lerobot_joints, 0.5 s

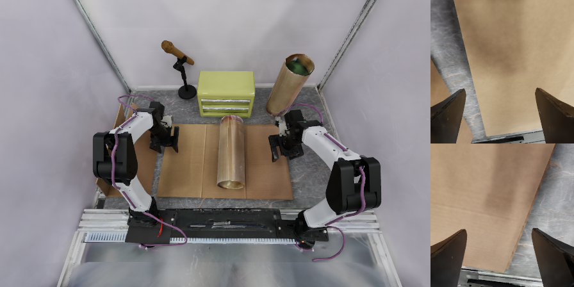R joints 10 95 65 -49 -4 -1, 289 -238 65, 18 11 -98, 22 -97 -7, 77. L joints 0 103 70 -52 6 -2, 306 288 46, 9 -11 -99, 4 -99 12, 78. Camera -98 6 853, 49 7 -87, 8 -100 -3
{"right_j1.pos": 10.0, "right_j2.pos": 94.6, "right_j3.pos": 65.3, "right_j4.pos": -49.4, "right_j5.pos": -3.6, "right_j6.pos": -1.1, "right_grip.pos": 91, "left_j1.pos": 0.4, "left_j2.pos": 102.7, "left_j3.pos": 70.5, "left_j4.pos": -52.4, "left_j5.pos": 6.4, "left_j6.pos": -2.2, "left_grip.pos": 93}

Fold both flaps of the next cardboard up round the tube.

{"right_j1.pos": 6.2, "right_j2.pos": 103.4, "right_j3.pos": 73.0, "right_j4.pos": -52.9, "right_j5.pos": -7.4, "right_j6.pos": 2.1, "right_grip.pos": 91, "left_j1.pos": 0.4, "left_j2.pos": 102.7, "left_j3.pos": 70.5, "left_j4.pos": -52.4, "left_j5.pos": 6.4, "left_j6.pos": -2.2, "left_grip.pos": 94}
